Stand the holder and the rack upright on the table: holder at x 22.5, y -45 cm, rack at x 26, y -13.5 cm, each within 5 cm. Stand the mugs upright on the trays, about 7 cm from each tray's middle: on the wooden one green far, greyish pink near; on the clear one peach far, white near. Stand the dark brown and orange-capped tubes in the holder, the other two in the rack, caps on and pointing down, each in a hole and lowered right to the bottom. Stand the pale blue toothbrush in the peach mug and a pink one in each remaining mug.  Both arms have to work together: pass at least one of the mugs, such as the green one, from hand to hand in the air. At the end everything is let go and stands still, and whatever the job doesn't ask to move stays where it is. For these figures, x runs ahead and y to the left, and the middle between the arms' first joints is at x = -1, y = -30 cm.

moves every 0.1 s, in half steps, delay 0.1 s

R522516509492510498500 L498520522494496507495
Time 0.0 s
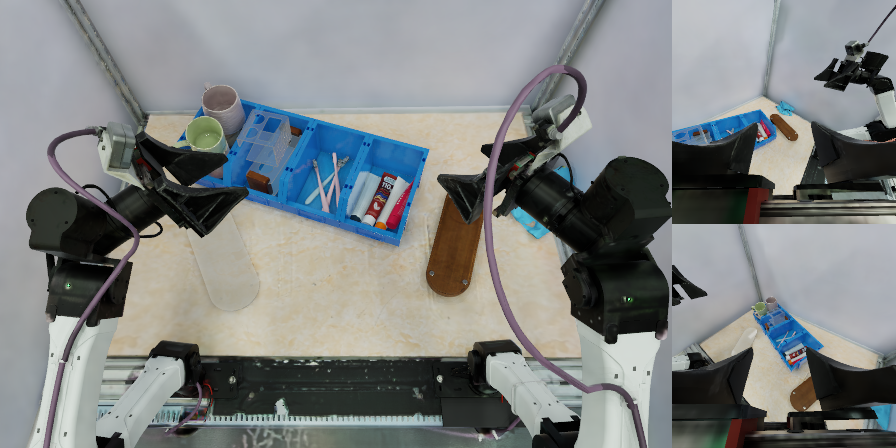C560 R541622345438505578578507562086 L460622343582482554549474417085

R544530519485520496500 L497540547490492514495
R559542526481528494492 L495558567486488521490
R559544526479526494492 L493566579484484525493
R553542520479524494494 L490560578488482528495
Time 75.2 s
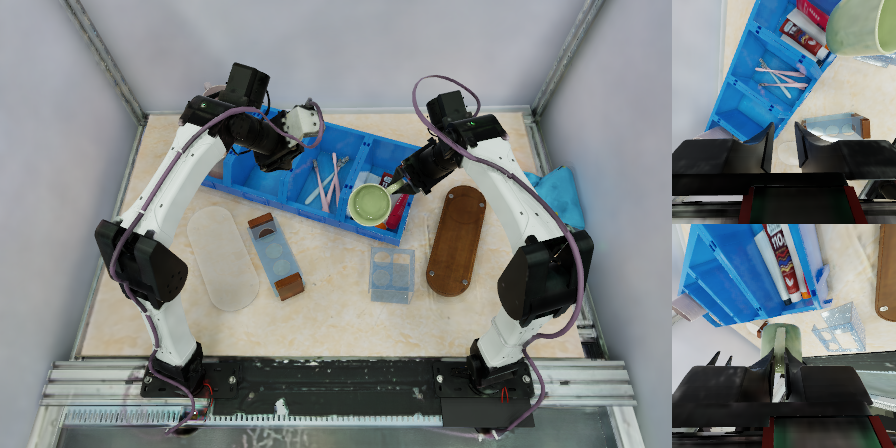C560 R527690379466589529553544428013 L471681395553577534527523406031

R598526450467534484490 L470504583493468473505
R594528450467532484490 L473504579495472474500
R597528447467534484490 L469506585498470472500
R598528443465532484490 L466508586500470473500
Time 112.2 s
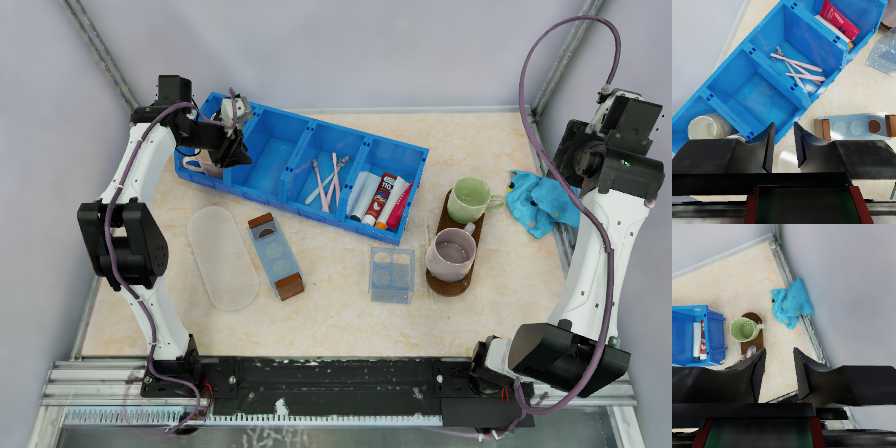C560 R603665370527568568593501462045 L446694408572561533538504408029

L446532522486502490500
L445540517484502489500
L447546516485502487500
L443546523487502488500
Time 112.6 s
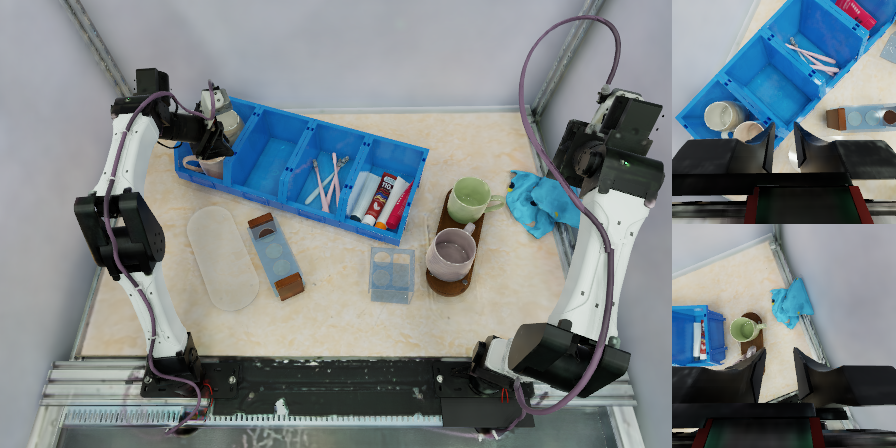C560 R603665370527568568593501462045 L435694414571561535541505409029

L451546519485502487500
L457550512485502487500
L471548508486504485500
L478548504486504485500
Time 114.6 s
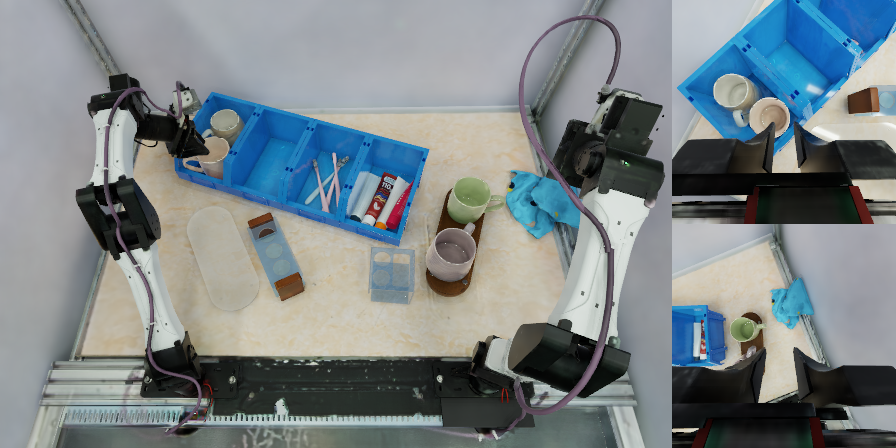C560 R603665370527568568593501462045 L417704423573559535543499410029

L503496497
L503498497
hold
hold
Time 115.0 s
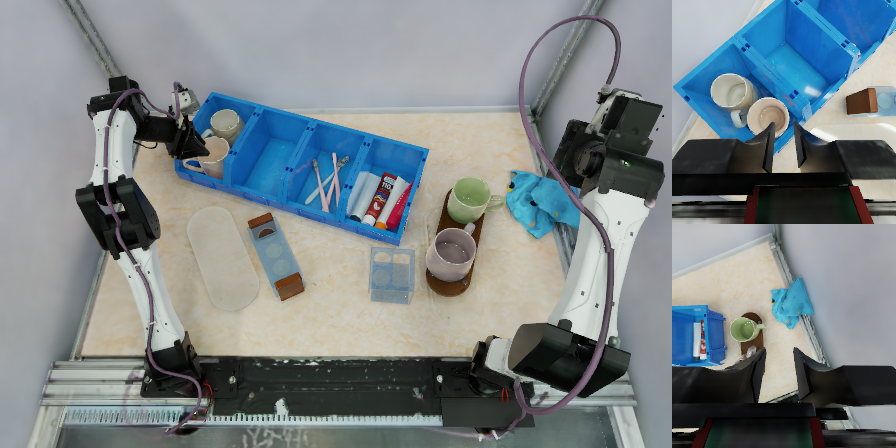C560 R603665370527568568593501462045 L417704422574558534543498410029

L498500501498490501500
L494498505498480501500
L488492511499470504500
L481468522506462508500
L471452535511454514500
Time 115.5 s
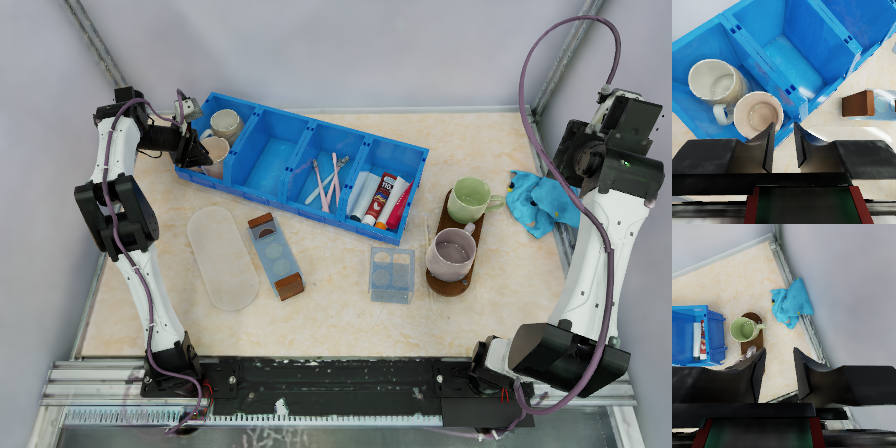C560 R603665370527568568593501462045 L418710420574558534549489414029

L467452540511448518500
L465460542508442517500
L465470542506440516500
L462472543506438516500
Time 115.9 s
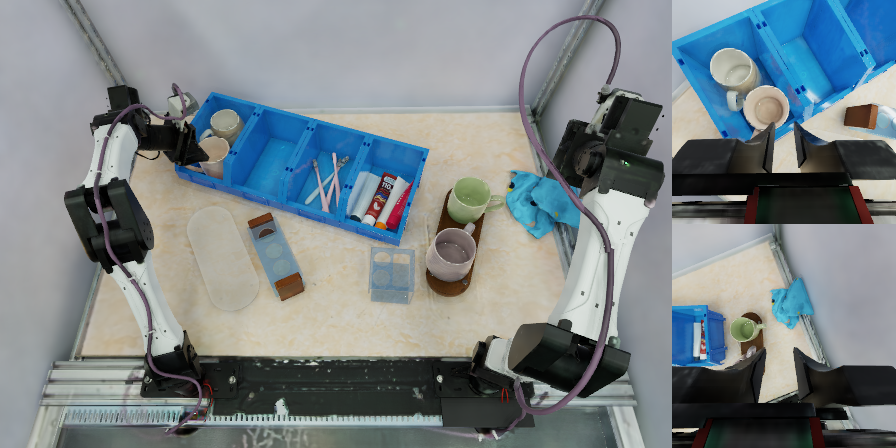C560 R603665370527568568593501462045 L414708421563561547566490425029

L464468544506438516500
L466464544508438517500
L464460544508436517500
L463460541508438515500
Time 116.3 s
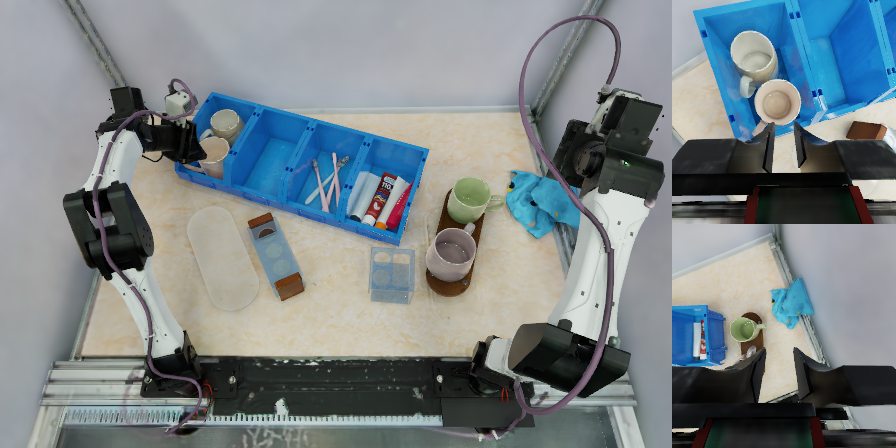C560 R603665370527568568593501462045 L412709423548566558582490444029

L462460539508438515500
L465460534511448514500
L466460532511448514500
L466458532511448514500
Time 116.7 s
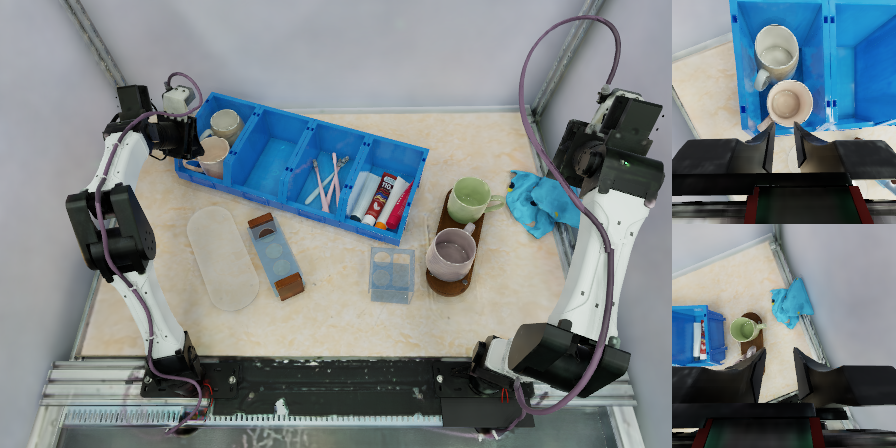C560 R603665370527568568593501462045 L409710425531570564593492463029

L469456528511454514500
L474454526513466512500
L479452523516476511500
L481450524516482511500
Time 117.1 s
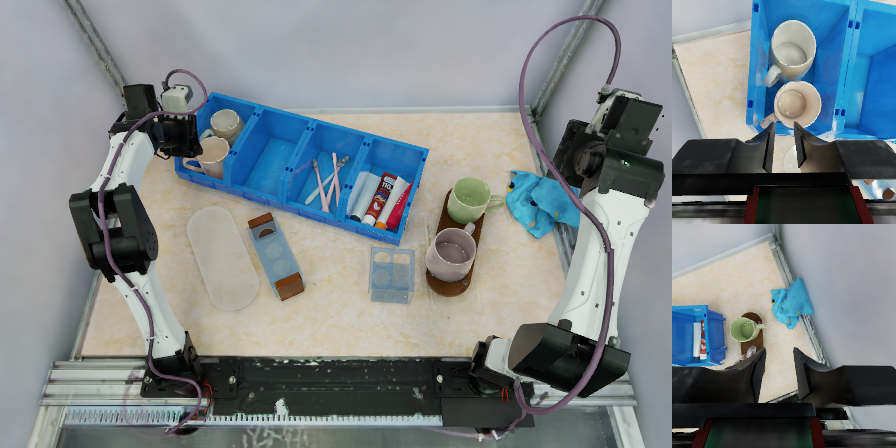C560 R603665370527568568593501462045 L407710426520573565597494477029

L483448522518486509500
L485448523518488509500
L487450521516490509500
L491460516514492508500
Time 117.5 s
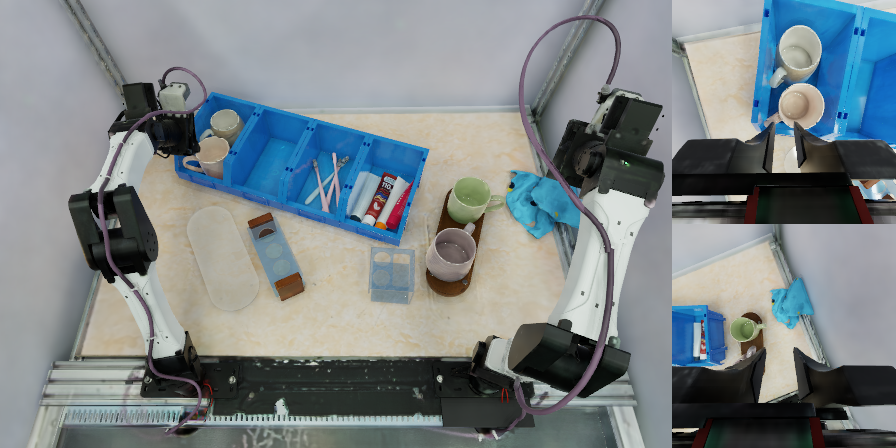C560 R603665370527568568593501462045 L406708427515572568598496482029

L495478511509496505500
L496492507
L497504503
L498508499
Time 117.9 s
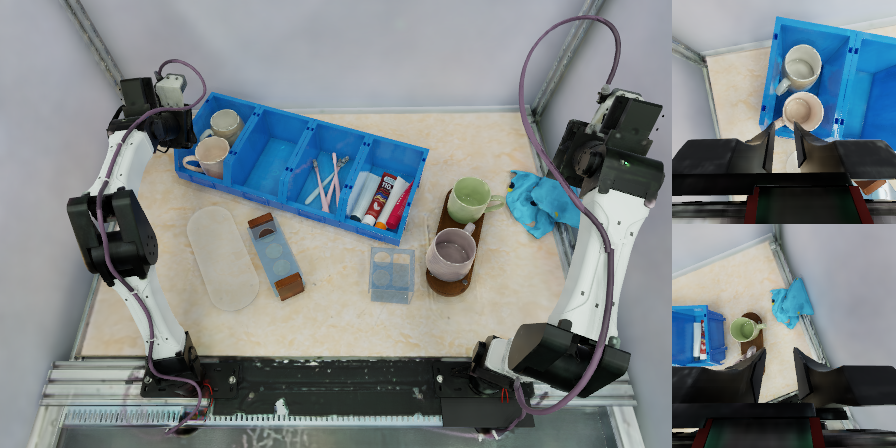C560 R603665370527568568593501462045 L405703429511568572599500484029

L500508500
L500508500
L501508498
L501508498
L501508498
L502508499
L502506499
L502506499
L502506499
L502506499
L502506499
L501506498
L501506498
L502506499
L505522510
L504538522
L503556534
L504564543499500502500
L505544539
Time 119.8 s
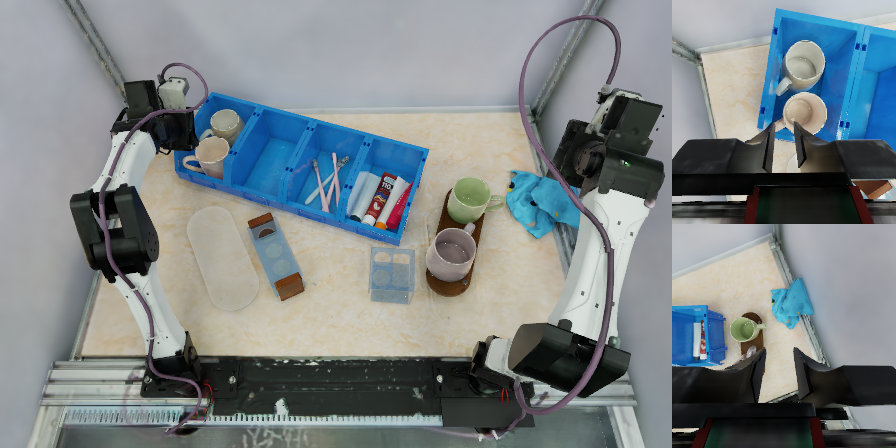C560 R603665370527568568593501462045 L405709431512570571599499484029

L504528537507500504500
L501512534512498503500
L497508532512498503500
L495518524507496504500
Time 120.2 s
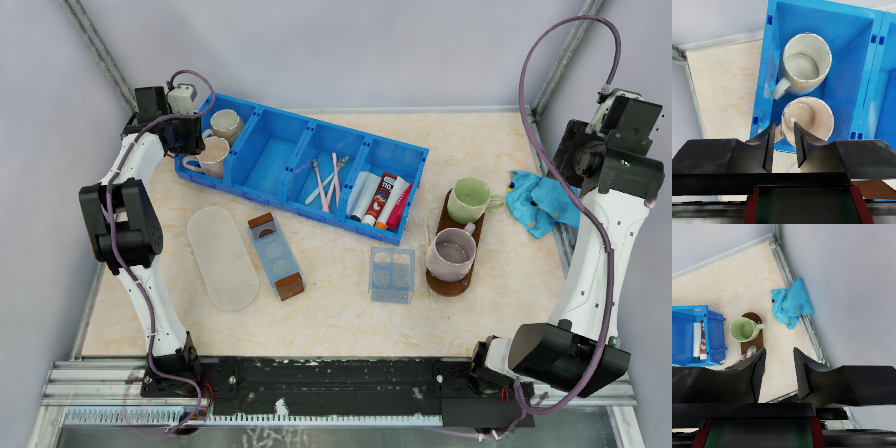C560 R603665370527568568593501462045 L406715434513570571598499483029

L496528515
L497532510
L496532507
L497536503
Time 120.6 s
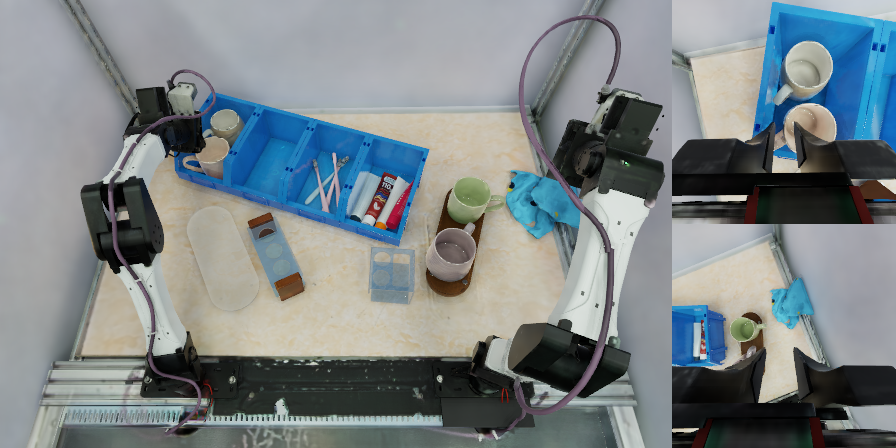C560 R603665370527568568593501462045 L406715436513568573598500483029

L496542501
L496540499
L496534499
L496528501
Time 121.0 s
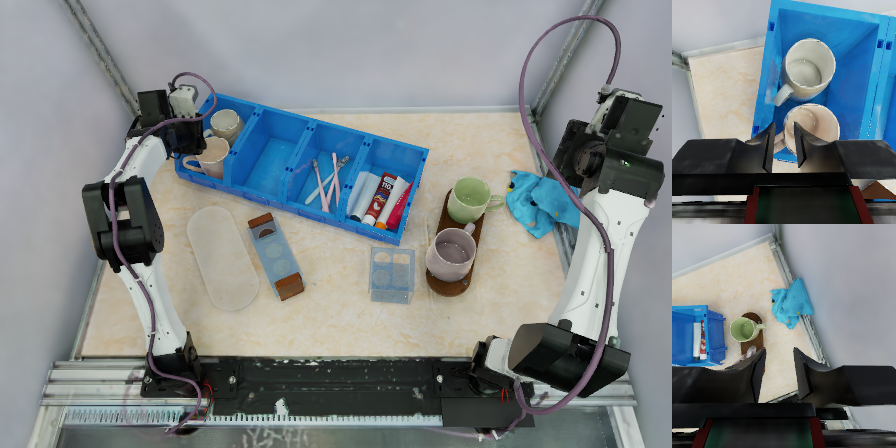C560 R603665370527568568593501462045 L406718436513567573598500483029

L496524501499496502495
L496526499498496501495
L496526499498496501494
L496524499
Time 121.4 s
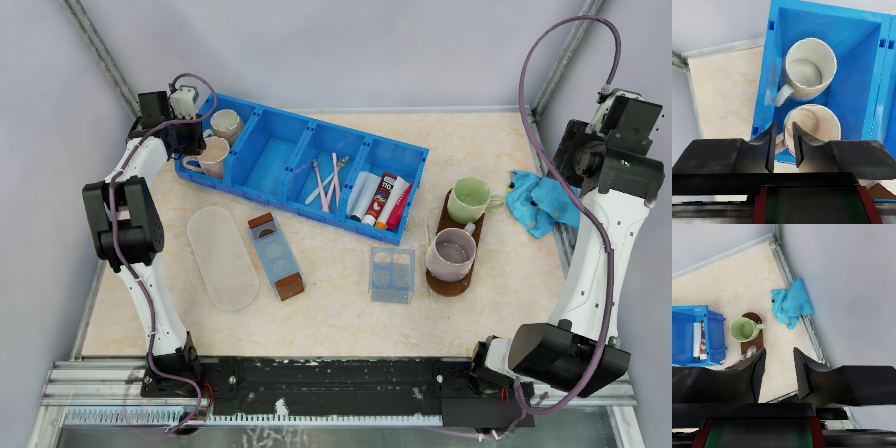C560 R603665370527568568593501462045 L406718436512567573598501483024

L496516499498498501491
L498506499499498502492
L500500500500498500488
L500498500502500501493
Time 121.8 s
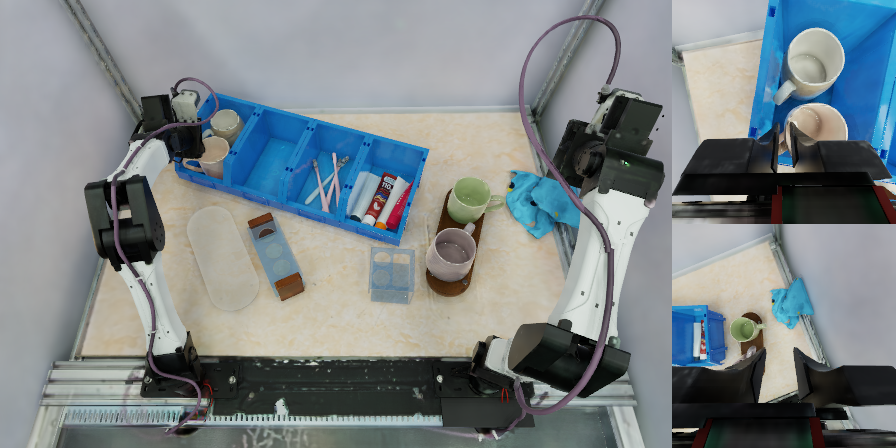C560 R603665370527568568593501462045 L405721436511568572599501484014

L498498499500500500492
L494498498
L497498497500500500492
L499498498500500500492
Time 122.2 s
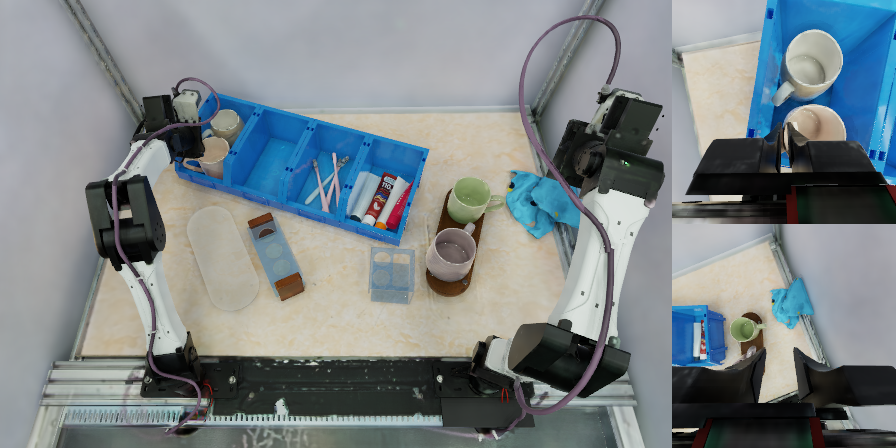C560 R603665370527568568593501462045 L406721436511568573599501484008

L501498498500500500492
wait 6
L501472498
L501446498
L500412500
L500382500
L498358506
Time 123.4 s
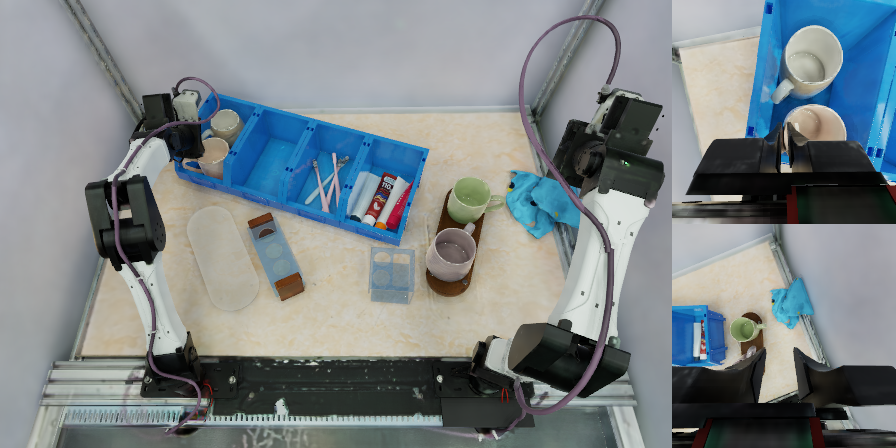C560 R603665370527568568593501462045 L406720435511571570599500484008

L499350510510502501493
L502354509512502501493
L500360506513502500493
L498378499513502500493
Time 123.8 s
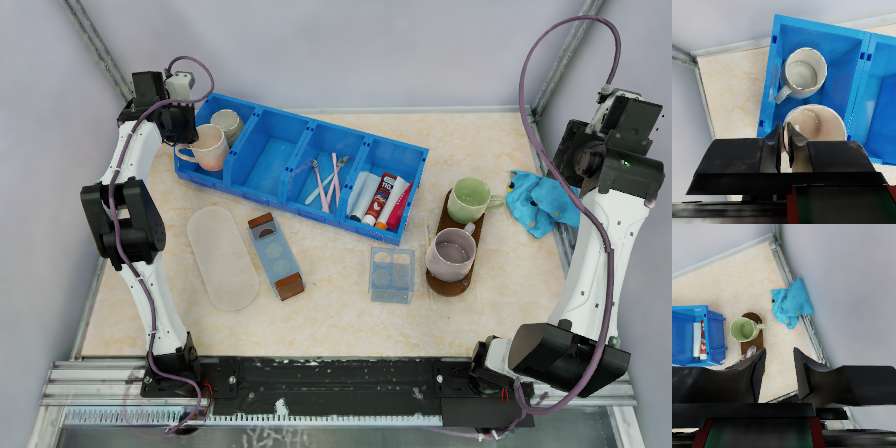C560 R603665370527568568593501462045 L406707435511572569599500484008

L495396490513502500493
L485418464511502499493
L474422440513502500493
L475416449516502501493
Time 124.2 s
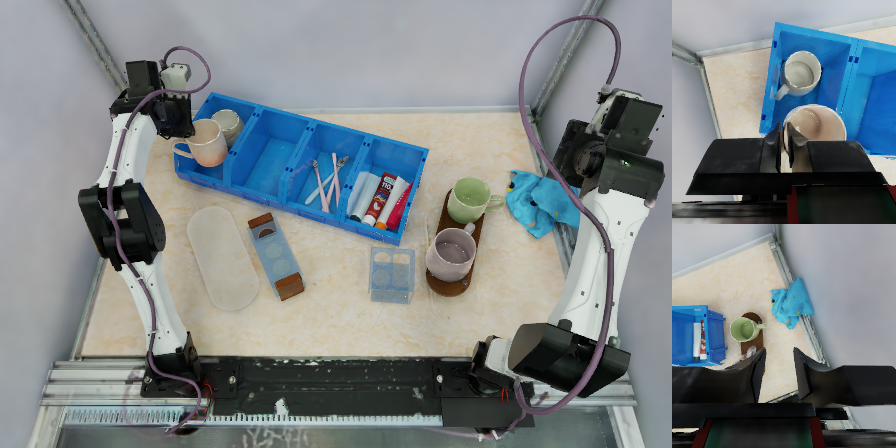C560 R603665370527568568593501462045 L406703432511574566599499485008

L471404443523504500493
L471398450529506500493
L479412450527508500493
L478422446525508499493
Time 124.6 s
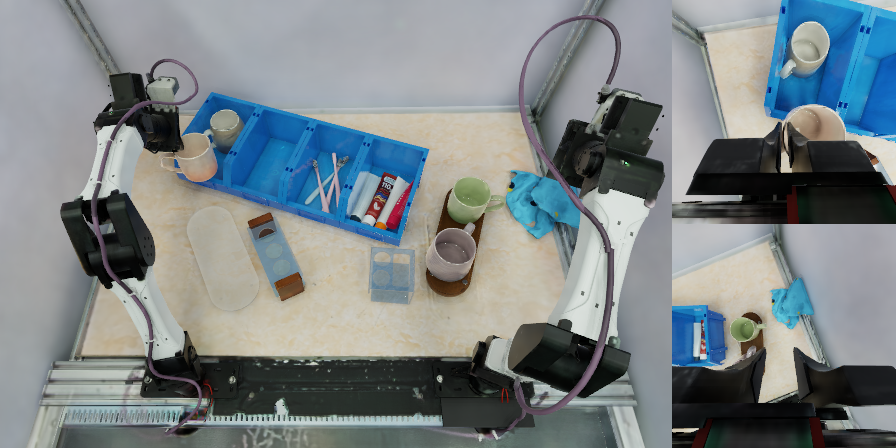C560 R603665370527568568593501462045 L401701420509576564599499487008

L478424448527506500493
L486430456527506500493
L500448458527502500493
L514462467529498502493
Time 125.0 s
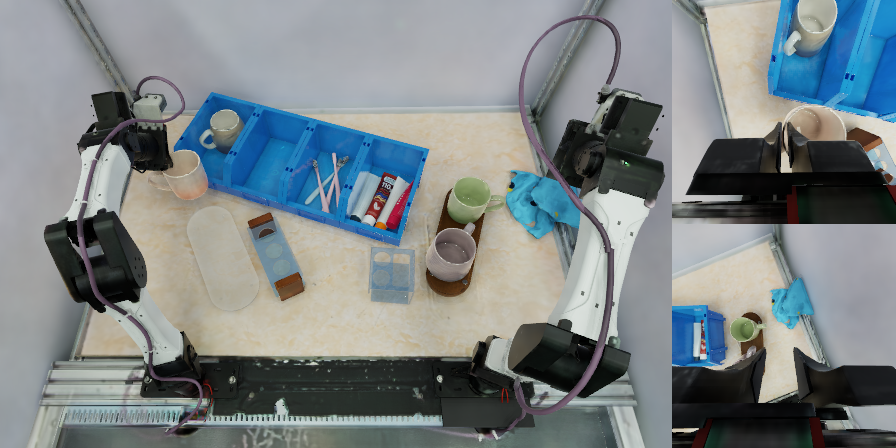C560 R603665370527568568593501462045 L397701408508577564599499489008

L525482464527494500493
L520470483525494501493
L515468490527488502493
L516468494529486502493
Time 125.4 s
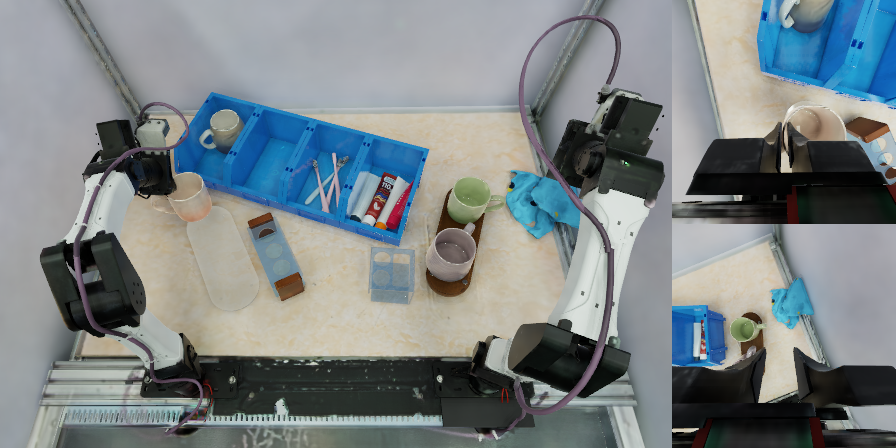C560 R603665370527568568593501462045 L399708396506577563600499492008

L520480483529484502493
L516474488525486501493
L511468499527486502493
L507462510527486502493
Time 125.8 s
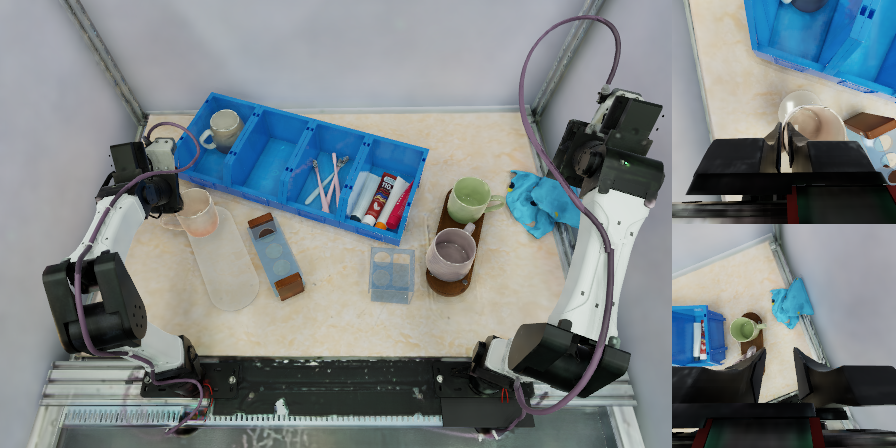C560 R603665370527568568593501462045 L403714388502577564600500497008

L505464510527488502493
L507464510525490501493
L506462516525492501493
L505458520525492501493
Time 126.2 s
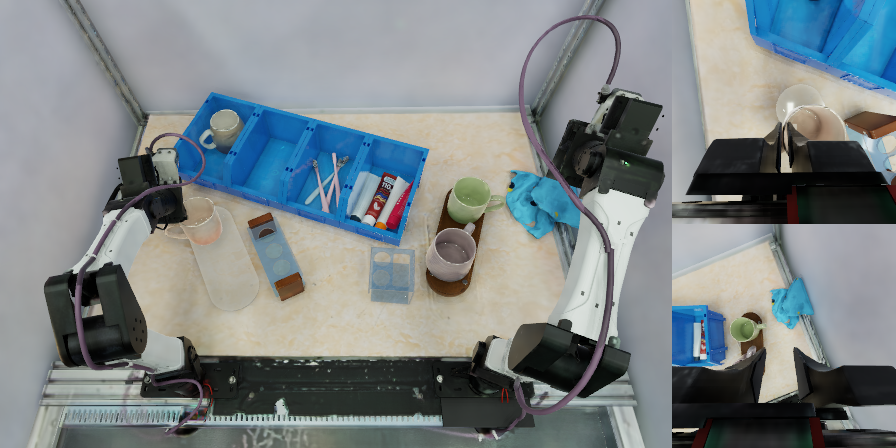C560 R603665370527568568593501462045 L404717384498576564600501502008

L504456522525494499493
L504456522525494499493
L504456522523494500493
L504458522523494500493
